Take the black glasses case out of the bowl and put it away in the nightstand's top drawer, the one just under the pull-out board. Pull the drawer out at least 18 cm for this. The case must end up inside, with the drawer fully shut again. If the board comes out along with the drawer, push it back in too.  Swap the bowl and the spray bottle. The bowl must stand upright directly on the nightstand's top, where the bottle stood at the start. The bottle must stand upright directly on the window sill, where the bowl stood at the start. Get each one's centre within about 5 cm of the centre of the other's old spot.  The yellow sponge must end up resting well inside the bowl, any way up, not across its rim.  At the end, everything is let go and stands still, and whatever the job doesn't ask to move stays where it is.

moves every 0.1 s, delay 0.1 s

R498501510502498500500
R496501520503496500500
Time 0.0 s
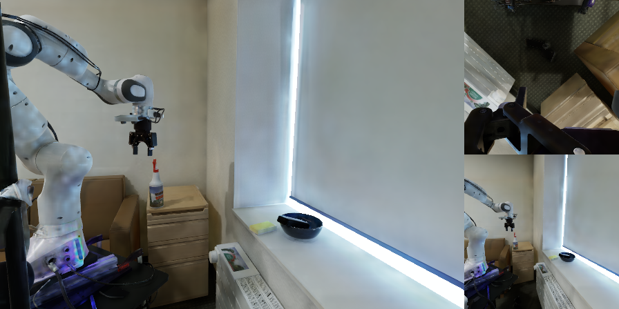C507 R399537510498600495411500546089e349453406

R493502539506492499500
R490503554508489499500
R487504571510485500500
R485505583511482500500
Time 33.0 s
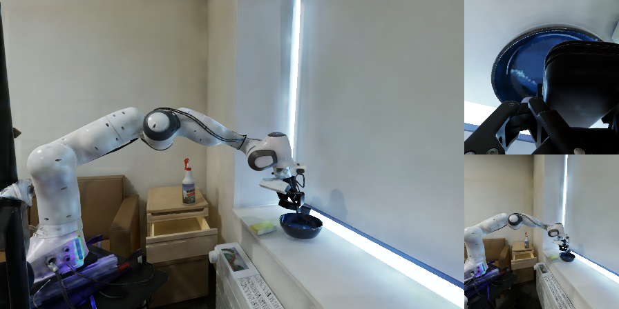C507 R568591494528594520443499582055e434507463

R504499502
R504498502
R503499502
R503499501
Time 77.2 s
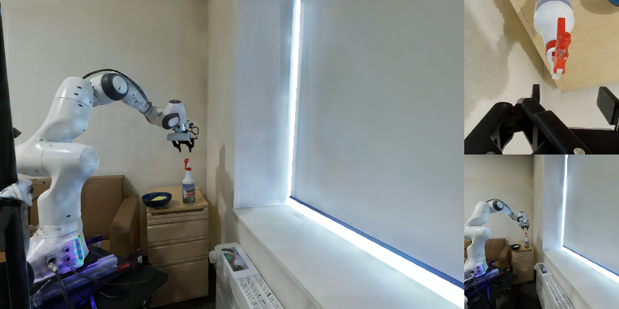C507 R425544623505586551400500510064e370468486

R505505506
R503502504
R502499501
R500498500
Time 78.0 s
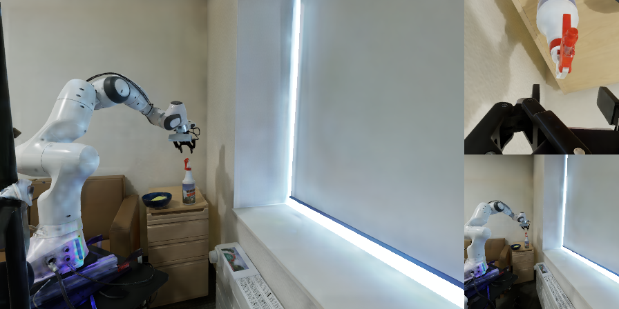C507 R427545626506586550401500511064e371470489

R498500498
R499500498
R499500497
R500500497
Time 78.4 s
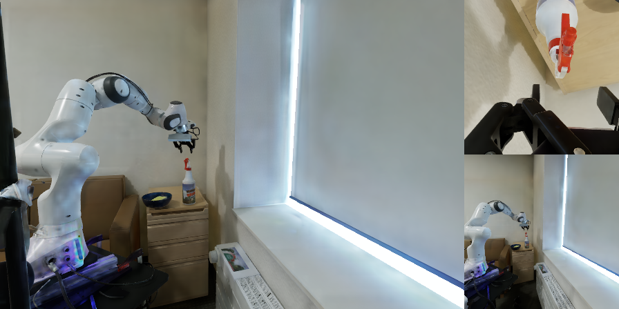C507 R427545626506586550401500511064e371470489

R500501497
R500509501
R500516505501499500500
R501529514
R502539523
R504541528
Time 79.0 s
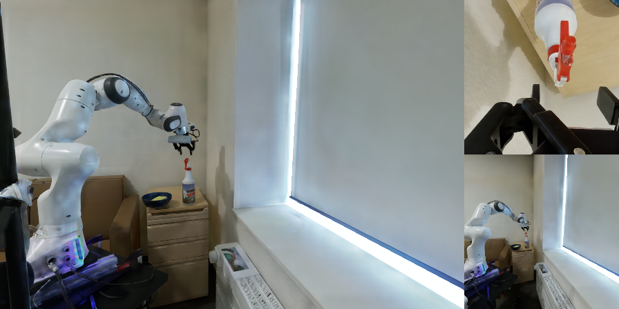C507 R426549625505587549401499512064e371471490

R507538531503498499500
R509528529503498499500
R509519526504498499500
R508509521504498499460
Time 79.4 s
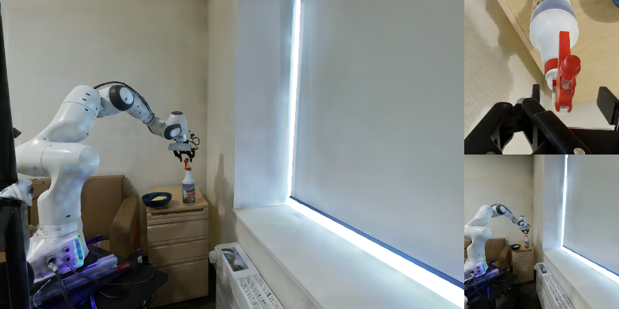C507 R426561630505588548401499512064e371478495

R507504518504498499460
R506501515504498499460
R505500513504498499460
R505500511504498499460
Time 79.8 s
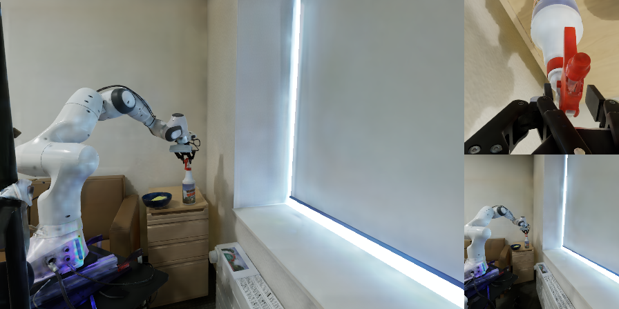C507 R426562632505588548401500512032e372480498

R505500510504498499468
R504501510504498499477
R504501510503498499483
R504492509503498499483
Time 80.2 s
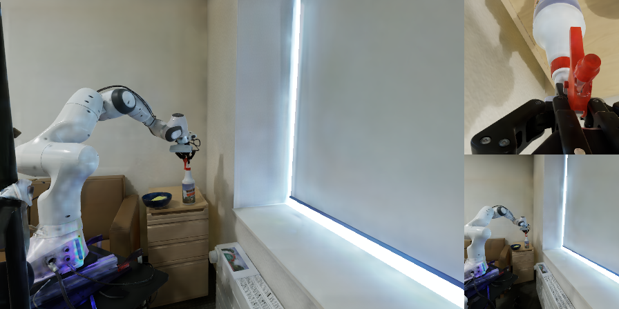C507 R427562633505587549401500511017e373481498

R503483507502499500483
R502478505
R501473503
R499479501
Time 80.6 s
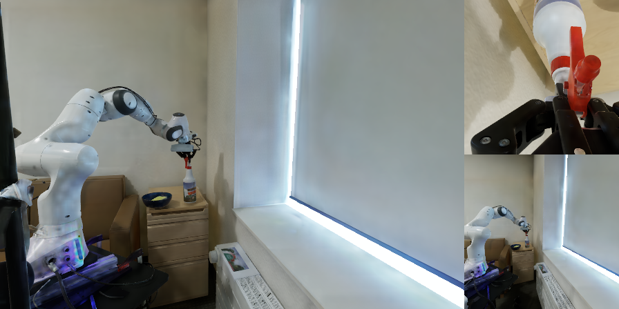C507 R428559635506586552401500511017e373481498

R498485498
R498489495
R499492494
R499492494
